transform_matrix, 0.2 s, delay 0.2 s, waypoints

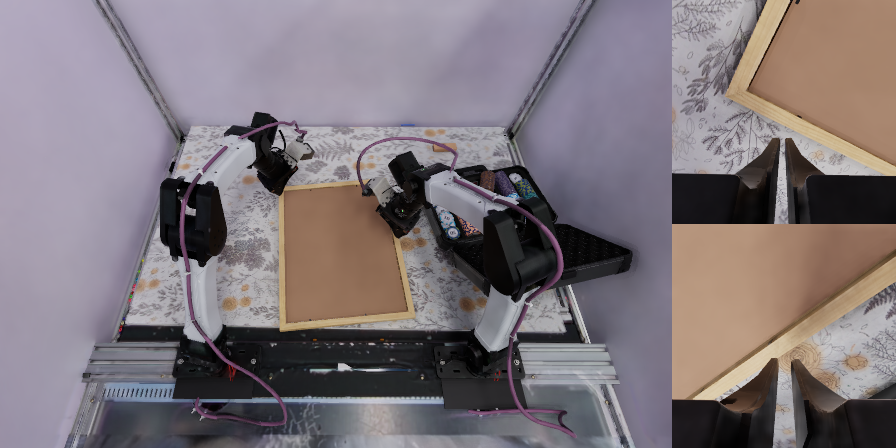R 326 -141 54, 12 27 -95, 82 -58 -6, 12. L 454 188 75, 23 -31 -92, -83 -56 -2, 5. Camera -121 11 854, 51 2 -86, 0 -100 -2
right matrix: 0.566 0.816 0.122 0.326 0.770 -0.575 0.275 -0.141 0.295 -0.061 -0.954 0.054; gripper: 0.012
left matrix: 0.516 -0.825 0.229 0.454 -0.767 -0.564 -0.306 0.188 0.382 -0.018 -0.924 0.075; gripper: 0.005

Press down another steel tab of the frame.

right matrix: 0.155 0.988 0.028 0.396 0.920 -0.154 0.362 -0.131 0.361 -0.030 -0.932 0.058; gripper: 0.003
left matrix: 0.129 -0.990 0.048 0.438 -0.908 -0.138 -0.395 0.179 0.398 0.007 -0.917 0.054; gripper: 0.000
